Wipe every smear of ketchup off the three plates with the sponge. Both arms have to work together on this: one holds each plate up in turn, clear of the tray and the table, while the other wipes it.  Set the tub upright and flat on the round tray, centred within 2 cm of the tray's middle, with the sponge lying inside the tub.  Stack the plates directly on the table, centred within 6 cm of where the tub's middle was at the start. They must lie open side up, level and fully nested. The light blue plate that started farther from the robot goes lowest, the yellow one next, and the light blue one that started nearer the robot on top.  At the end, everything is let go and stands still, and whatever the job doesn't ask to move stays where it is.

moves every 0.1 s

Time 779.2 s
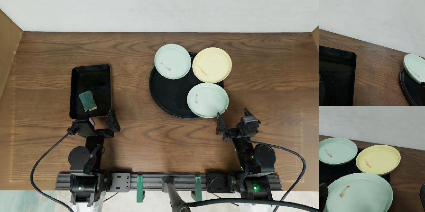C571 R565653298487514598599491514094 L446651300503510600596472500093

R497503506497501503460 L494502504496501500460
R494505513493502505460 L488505508491501500460
R490511523487505510460 L480506514485504500460
R489510529483508513468 L479498518484508500478
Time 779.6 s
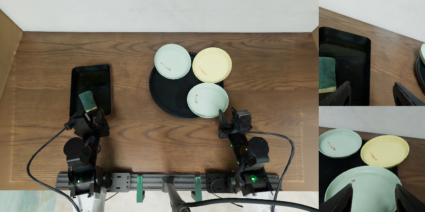C571 R561660303485526595599498516036 L438660302497529596595471511038

R489503535483511515480 L478487523484512500490
R490495539486513517495 L481486526485515501500
R489493541487513518500 L480486527485515502500
R487494541487512519500 L477488527485514503500
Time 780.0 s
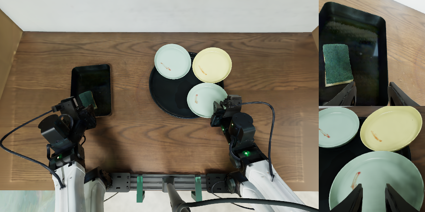C571 R558666311489547588599511506024 L430663307504552585594470514033

R484494542488512519500 L472488529486513504500
R482497541487511519500 L467487531486512505500
R481498541486510519500 L464489531486511506500
R480498542486510520500 L462491532486510506500
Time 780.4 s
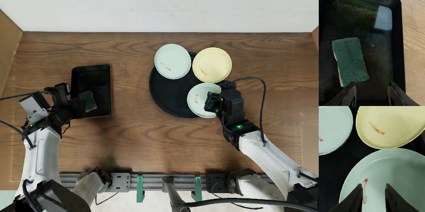C571 R553671324491564576596526489024 L420667314515575564595470513033

R477497543486509520500 L460493531485509506500
R476499543485509520500 L457496531484508507500
R476499543485509520500 L454498531483507508500
R476500543486509521500 L453500530482507508500
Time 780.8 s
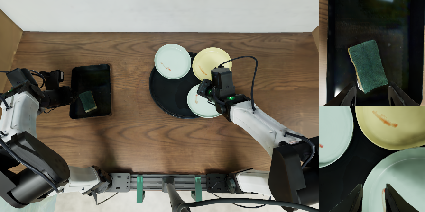C571 R547675334487577563590536475024 L411669321520587545595471512033

R478502542485509521500 L455504528482506507500
R481504538486509519500 L459507525483506507500
R485500530491507515500 L469504519489504507500
R487501524493507513500 L477506514491504506500
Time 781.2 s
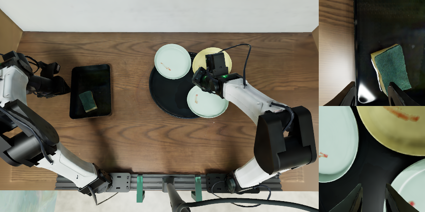C571 R541680344478585548580544460024 L400673327521596521596477512033

R490502521493506512500 L484506511492504505500
R492504520493506511500 L486509511492504505500
R493504518494505510500 L489510510492503504500
R494500516496504508500 L492506510495503504500
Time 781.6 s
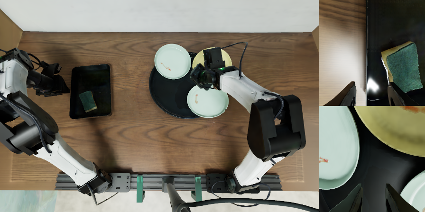C571 R539683347474587542575546452024 L398677328520597510597479513033

R495498514497503507500 L494504511497503504500
R496498513498503506500 L495503509497502503500
R497499513498503506500 L496504509497502502500
R497501513497503506500 L497506508496502502500
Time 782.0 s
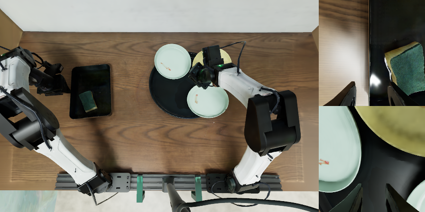C571 R537685349470588538572547448024 L397679328519598504597481512033

R498501513497503506500 L497506508496502502500
R498499512499503505500 L497503508498502503500
R499496511500502503500 L496500509
R500494510501502502500 L496498508
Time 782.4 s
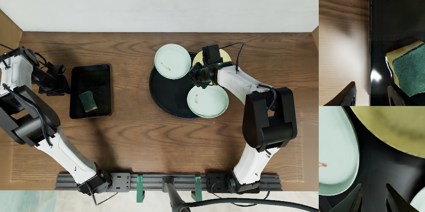C571 R536687350468588535570547445024 L397681328518598500598482512033

R500493510502501502500 L496497508
R501494509 L497498508
R500494509 L497498508
R500494509 L497498508
R501494509 L497498509
R501494510 L497498509
R501494509 L497498508
R501494509 L497498508
R501494509 L497498509
R501494509 L497498508
R501494510 L497498509
R501495509 L497498509
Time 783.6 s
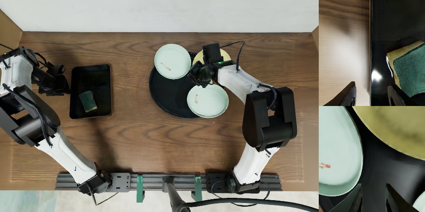C571 R536686351468587536569548446024 L397681328518598500598482512033

R500497506 L497498509
R500499504 L497498509
R500499504 L497498508
R500498504 L498498506
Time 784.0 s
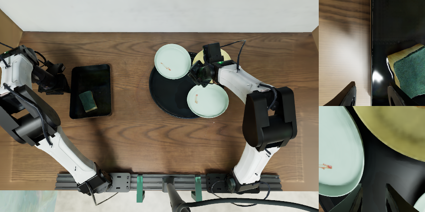C571 R537686351468587536569548446024 L397681329517598500598483511033

R500498504 L499499504
R500498504 L498499503
R500498504 L499500502
R500498504 L499500502
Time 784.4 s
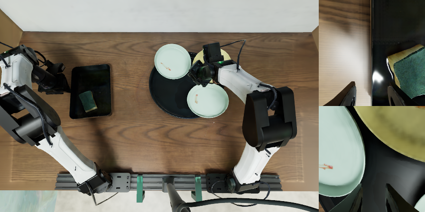C571 R536686351467587537569548446024 L397680330517599501598483511033

R500499503 L499500502
L499500502
L499500502
L499500502
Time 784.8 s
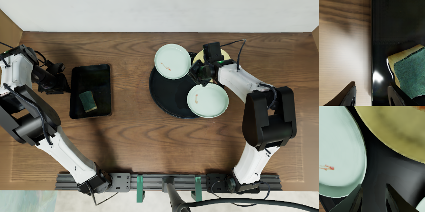C571 R536685352467587537568549446024 L396680330517599501598483511033

L499500502
hold
hold
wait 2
R498501507499500503500 L502508500
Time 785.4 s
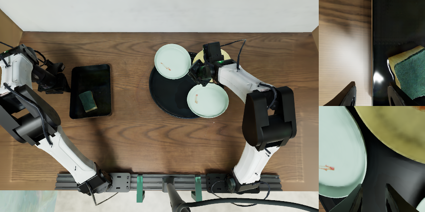C571 R536685352467587537568549446024 L396680330517599501598483511033

R495502514497499506500 L503516499
R491512517497499506500 L505525497
R488521515498499504500 L507532492497499498500
R488522508 L508530491497499498500
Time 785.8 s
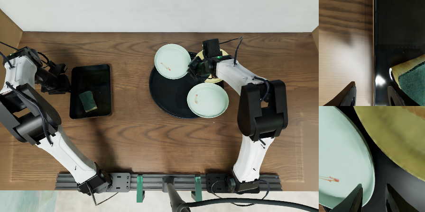C571 R535689358463586535566551444024 L396685332515599503598484509033

R489517506 L507525491497499498500
R488510505 L507521492497499498500
R488507506 L507519493497499498500
R490505503 L506516492497498498500
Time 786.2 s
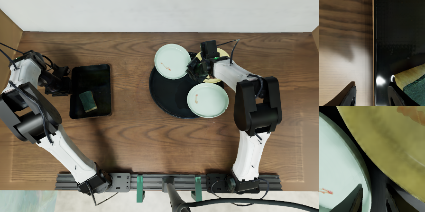C571 R535694360463586535565551443024 L397690331516599502598484509033

R490503500 L506513492497498498500
R491500499501498500476 L505510492498498498468
R491499499501498500476 L504509493498499498468
R491500499501498500493 L504508493498499498489
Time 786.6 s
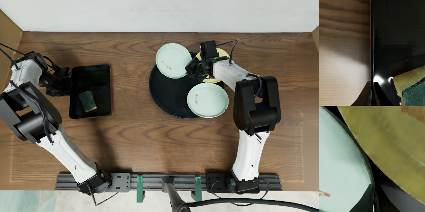C571 R534695361462586535564552443003 L398691331516599502598483510003

R493501498 L503508492
R493501498 L503508492
R493501498 L503508492
R488494499 L504497493498499496498
R483487500 L506486493498499494498
R484471500 L499470490499498495498
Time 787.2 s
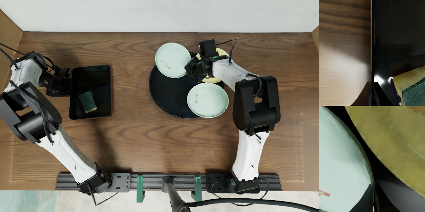C571 R533693361462586534564551443003 L399690329518598498598482511003

R487459500 L492455491502497496498
R482457496502497498498 L476460491506496498498
R475454493504496498498 L464468489509496500498
R468452489505495498498 L462475484509496500498
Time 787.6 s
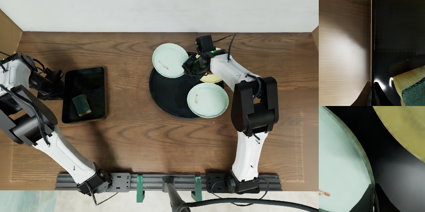C571 R529689358463589527567546441003 L392686323521598496597480516003

R461456485506494498498 L464477481508495500498
R459462483506495498498 L467478481508494500498
R458469479505495498498 L468478481508493499498
R459473476504496498498 L467479480508492500498
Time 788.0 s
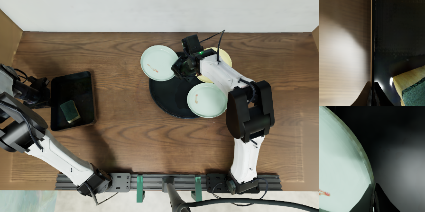C571 R516684352463590525571545446003 L380686314521598498595480524003

R460476475503496498498 L466480480507492500498
R462477473502497498498 L466480481507492500498
R462478473502497498498 L465482482507491500498
R461478473503497498498 L464487481507491500498
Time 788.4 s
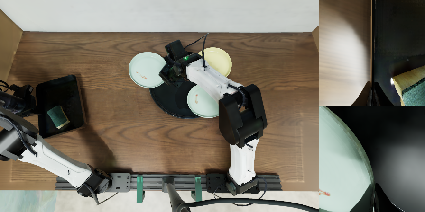C571 R505683345464591521575542448003 L370684306520598501593481532003

R461476475504497498498 L466490480506491499498
R460474475504497498498 L470496482506492499498
R460473477504497499498 L473501486506493500498
R460474478504497499498 L475505489506494500498
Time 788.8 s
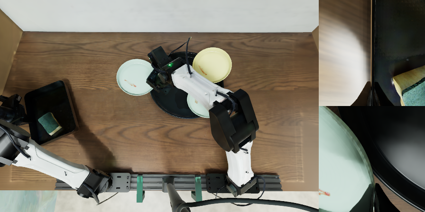C571 R491681335466592518579538452003 L360687297521598502589480542003

R461479477503497499498 L482506497507496501498
R461484476502497498498 L488505502507498501498
R461489475502497498498 L495505504506499501498
R461495475501497497498 L501507503505499499498
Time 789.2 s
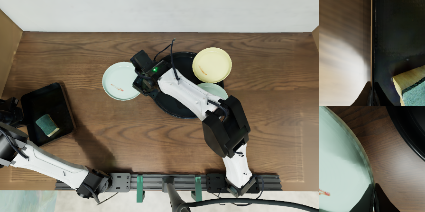C571 R479676328466592517581538456003 L355691296517598505589482543003

R462500473499497496498 L504509501504499497498
R462500474499497496498 L506511500503499496498
R462499474500497496498 L506510500503498496498
R461497474501497497498 L506510500503498496498
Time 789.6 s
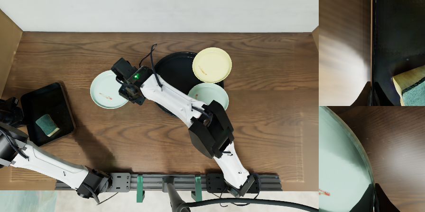C571 R466677320468594512584534458003 L355691297517598505589482542003

R462497474501497497498 L506510500503498496498
R466497476501497497498 L506511500503499496524
R469498478501497497498 L506510500503499496524
R480499486502498498498 L506497498503499496516
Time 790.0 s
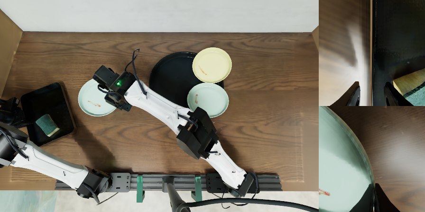C571 R456676313470595510586531461003 L355692297517598506589482542025

R489499493 L503482498502498497500
R497499496 L500467498503499498500
R499498498 L494454501504499500500
R499499497 L489450502505499502500
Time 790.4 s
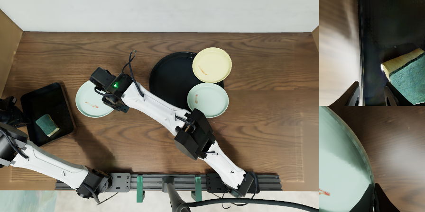C571 R454676312470595510587532461003 L357684296522597504588478543026

R499499497 L495453501504493506540
R499499497 L503458500501488508540
R499499497 L521469497499484509531
R499499497 L532474495498482511513
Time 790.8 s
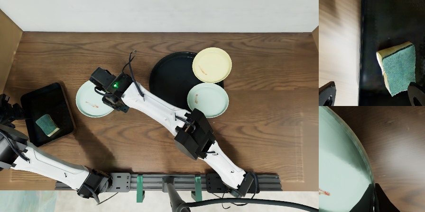C571 R454676312470595511587531461003 L359677295517598505585483551075

R499499497 L535481497497484509506
R498499496 L533488496497485507500
R499499497 L526494494497486507500
R499498498 L522495493497487506500
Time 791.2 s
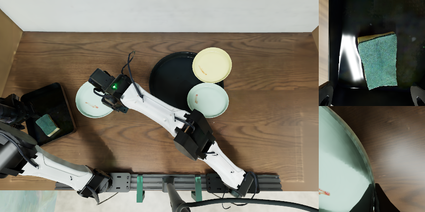C571 R454676312471595511587531462003 L370677295511599502579490560077

R500499499 L518492494498489506500
R499498499 L514490496500490506500
R499499499 L510489496500492506500
R499499499 L506491497501493505500
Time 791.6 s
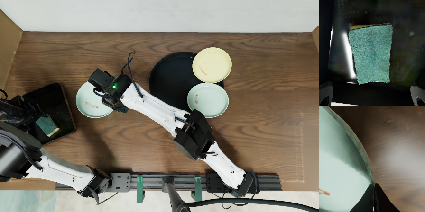C571 R454676312471595511587531462003 L374678294508600500575494566077

L504494497501494505500
R499499498 L503497497500494505500
R499499499 L504497497500495505500
L503496498500495505500
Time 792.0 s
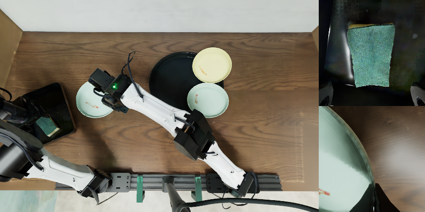C571 R454676312471595511587531462003 L375680294506600499572496569077

R499499498 L503493497501496505500
R499499499 L501490498501497504500
R499499499 L501489498502497504500
R499499498 L500488498502498504500
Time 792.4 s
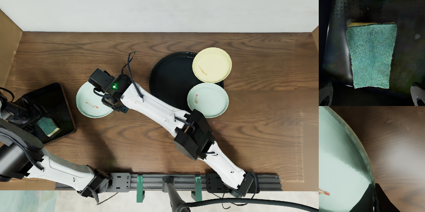C571 R454676312471595511587531462003 L376681294505600498571498570077

R499499499 L500488498502498504500
R499499498 L500488498502498504500
R499499498 L500488499502498504500
R499499498 L501488499502499503500
R499499498 L501488499502499503500
L500488499502499504500
R499499499 L501488499502499504500
R499499498 L501488499502499503500
L501488499502499503500
L500488499502499503500
L500488499502499503500
L500488499502499503500
L500488499502499503500
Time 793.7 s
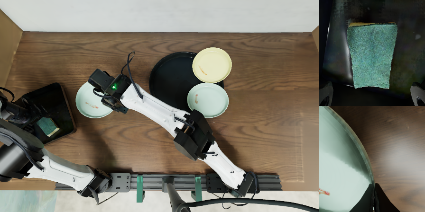C571 R454676311471595511587531462003 L376681294505600498571498571077

L500488499502499503500
L501490499502499503500
L501494498
L501499498
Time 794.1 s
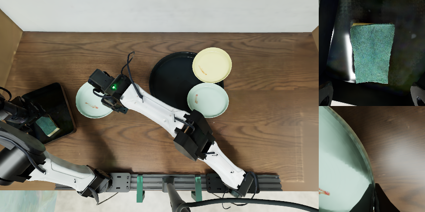C571 R454676311471595511587531462003 L376678294502600500571498571077

L501502498
L501502498
L501502498
hold
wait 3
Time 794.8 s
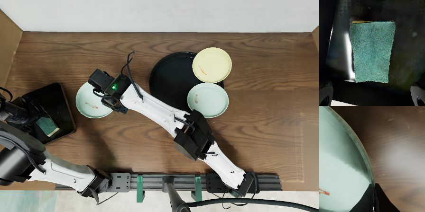C571 R454676311471595511587531462003 L376678293503600499570498571077

hold
hold
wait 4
L498510501
L497520502
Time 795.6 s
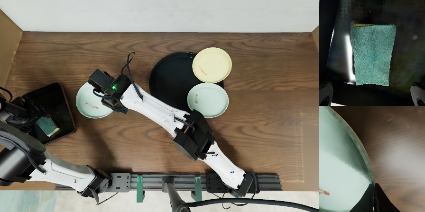C571 R454677311471595511587531462003 L375679294501600501570499571077

L497533501
L499543500498500497500
L501543498497499496500
L505540495495500494500
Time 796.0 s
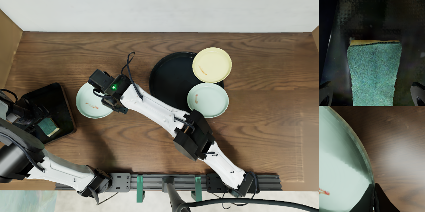C571 R454677311472595511587531462003 L373687295498600503570499571077

L505532495496500495500
L504529497497500496500
L505524496496500496500
L505521495496500495500
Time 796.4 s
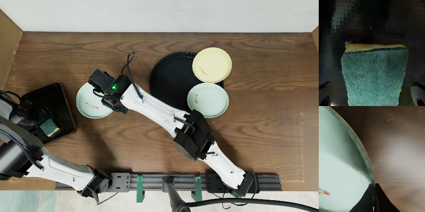C571 R454677311472595511587531462003 L373691295498600503570499571077

L505517496496500495460
L504516496497500496460
L504516496497500496475
L504516496497500496490
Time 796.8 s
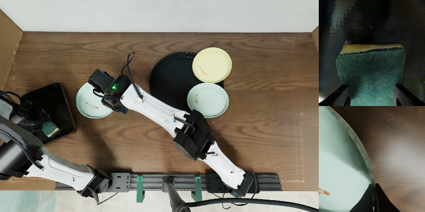C571 R454677311472595511587531462003 L373691295498600503570499571042

L504516496497500496491
L504516496497500496491
L504505496497500496490
L505495497497500496490
L503476498497500496490
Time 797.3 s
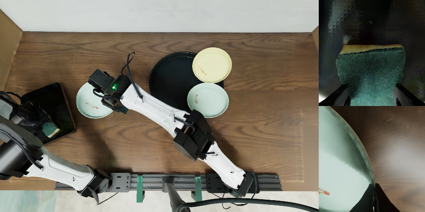C571 R454677311472595511587531462003 L374692295500600502570499571042

L500457500
L498442509502496502490
L499431516505493505490
L516434524505491506490
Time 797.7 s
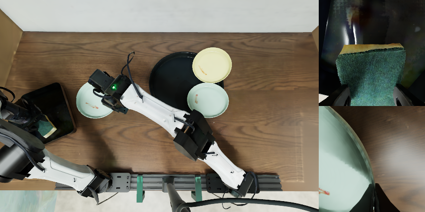C571 R454677311472595511587531462003 L378677293506600496567499574042

L530442531505489506490
L538458530504489504490
L536468527504489503490
L533473523504488503490
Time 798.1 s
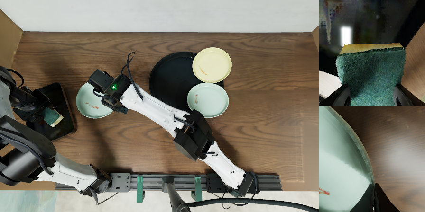C571 R454677311472595511587531462003 L391666301503600497562500578042

L534476522503489502490
L536479522503489502490
L537481522503489502490
L538483522503489502490
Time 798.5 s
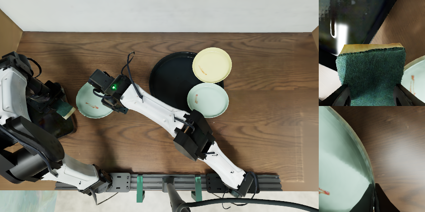C571 R454677311472595511587531462003 L402663307502600498557501582042

L538485520503489501490
L538486520502489501490
L537487519502489501490
L533487519503489501490
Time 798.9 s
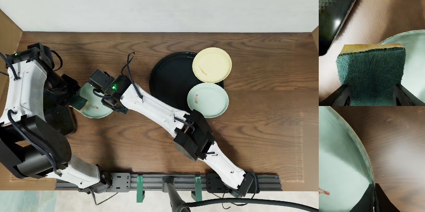C571 R454677311472595511587531462003 L417662313501600497550502586042

L527487518504490501490
L521487516503491501490
L517488514503493500490
L514489513503494500490
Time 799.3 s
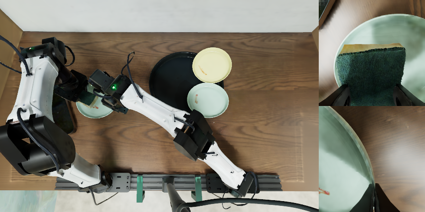C571 R454677311472595511587531462003 L424661316501600498545501589042

L512491511502496500490
L511492510502497500490
L510493510
L509493509501497500490
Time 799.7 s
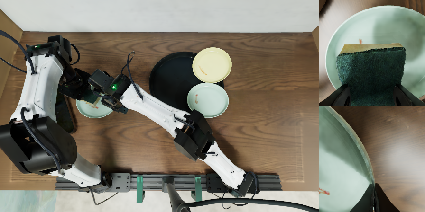C571 R454676311471595511587531462003 L427661318500600499542501591042

L509493510
L508494510
L506496508
L503497506
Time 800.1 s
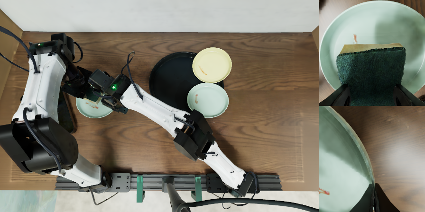C571 R454676311471595511587531462003 L430659319500600500540500592042

L501498506
L501498506
L501498506
L501498506
L501498506
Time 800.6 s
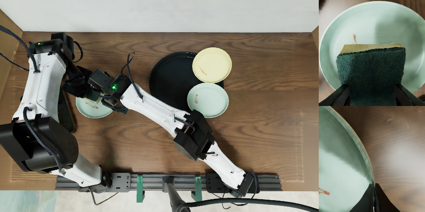C571 R454676311471595511587531462003 L430659320500600500540500592042

L501499504
L502499502
hold
hold
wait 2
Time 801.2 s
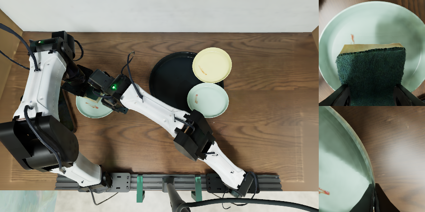C571 R454676311471595511587531462003 L430659321500600500540500592042

L499510496499500499490
L499521492499500498490
L498533485498500497490
L499538479497500496490
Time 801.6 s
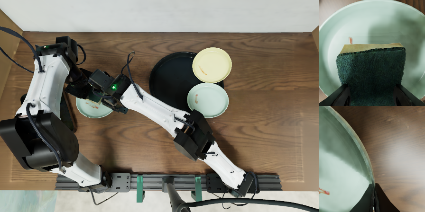C571 R454676311471595511587531462003 L430666319500600499540501592042

L498532479498500496490
L498524482500500497490
L498519484
L499517485
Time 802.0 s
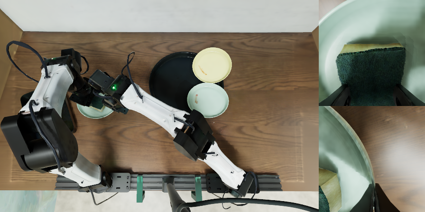C571 R454677311472595511588530462003 L430675316502600498539501592042

R499498501 L496511492
R498496502 L493507499
R498496502 L492507505
R498496502 L492507512
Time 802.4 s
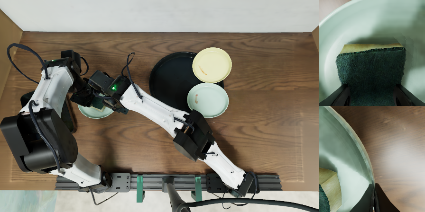C571 R455677311473596512588529462003 L430676316504600499539500592042

R498496501 L493507515
R497496500 L495506516
R496496498498499503498 L495506504
R495496497497499503498 L495506493
